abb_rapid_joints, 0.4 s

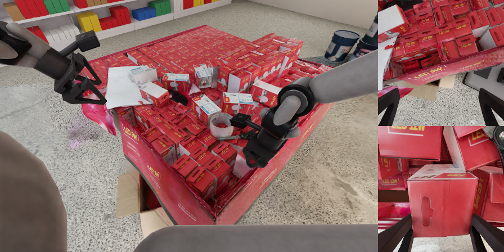R joints -98 36 -115 -102 105 36 8, 374 -130 39, 9 7 -99, 68 -73 1, 57. L joints -69 87 -62 -106 45 20 -59, 471 298 213, 25 -52 -82, -90 -43 -1, 89. Torso joints 709. Base. Camera 68 61 500, 69 1 -73, 0 -100 -1
T_ROB_R: MoveAbsJ [-98.2,35.6,-115.3,-102.3,104.6,36.2,8.5], vmax, fine, tool0;
T_ROB_R: g_MoveTo 56.8;
T_ROB_L: MoveAbsJ [-69.0,86.8,-61.5,-105.8,44.6,19.6,-59.3], vmax, fine, tool0;
T_ROB_L: g_MoveTo 89.0;
Set_torso [709.0];
Set_base [0.0,0.0,0.0];

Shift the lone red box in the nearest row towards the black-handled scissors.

T_ROB_R: MoveAbsJ [-98.3,35.5,-114.9,-102.8,105.2,35.6,8.4], vmax, fine, tool0;
T_ROB_R: g_MoveTo 54.7;
